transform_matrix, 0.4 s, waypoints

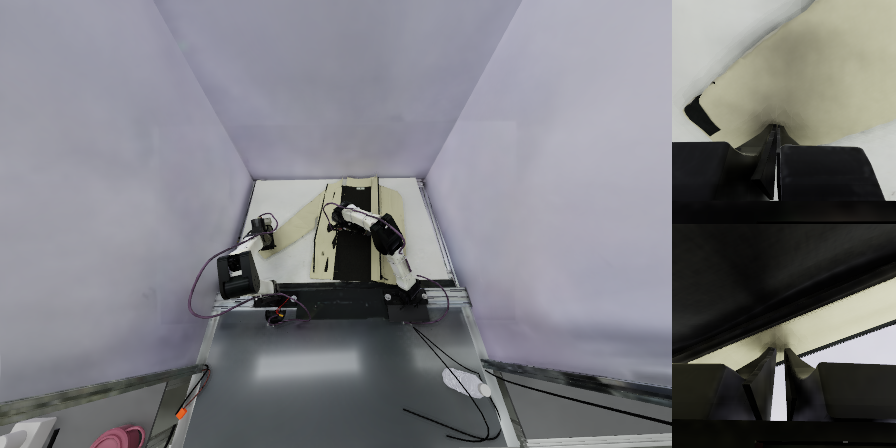R 311 -175 96, 12 -67 -73, 89 -26 38, 8. L 269 369 26, 43 12 -89, 21 -98 -3, 0. Camera -153 16 959, 51 0 -86, -1 -100 -1
right matrix: 0.444 0.888 0.117 0.311 0.695 -0.259 -0.671 -0.175 -0.566 0.379 -0.732 0.096; gripper: 0.008
left matrix: 0.878 0.206 0.431 0.269 0.173 -0.978 0.116 0.369 0.446 -0.027 -0.895 0.026; gripper: 0.000

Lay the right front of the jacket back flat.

right matrix: 0.446 0.887 0.119 0.311 0.695 -0.258 -0.671 -0.175 -0.565 0.382 -0.731 0.093; gripper: 0.000
left matrix: 0.901 0.197 0.385 0.257 0.180 -0.980 0.081 0.361 0.394 -0.003 -0.919 0.017
